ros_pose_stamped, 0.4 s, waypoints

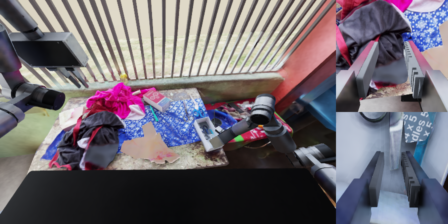R 404 -259 21, 18 10 -98, 48 -88 0, 16. L 501 331 337, 15 0 -99, 0 -100 0, 23. Base. Head 0 52. Camera 145 0 611, 62 0 -78, -1 -100 0
right_pose: {position: {x: 0.4038, y: -0.2587, z: 0.0208}, orientation: {x: -0.964, y: -0.246, z: -0.097, w: 0.025}}
right_gripper: {position: 0.0158}
left_pose: {position: {x: 0.5007, y: 0.3313, z: 0.3375}, orientation: {x: -0.997, y: 0.000, z: -0.075, w: 0.001}}
left_gripper: {position: 0.0232}
base: {forward: 0.0000, left: 0.0000, turn_left: 0.000}
head: {pan: 0.000, tilt: 0.900}

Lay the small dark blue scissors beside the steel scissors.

right_pose: {position: {x: 0.4055, y: -0.2580, z: 0.0160}, orientation: {x: -0.964, y: -0.246, z: -0.100, w: 0.029}}
right_gripper: {position: 0.0154}
left_pose: {position: {x: 0.5008, y: 0.3315, z: 0.3373}, orientation: {x: -0.997, y: 0.000, z: -0.075, w: 0.001}}
left_gripper: {position: 0.0221}
base: {forward: 0.0000, left: 0.0000, turn_left: -0.001}
head: {pan: 0.000, tilt: 0.899}
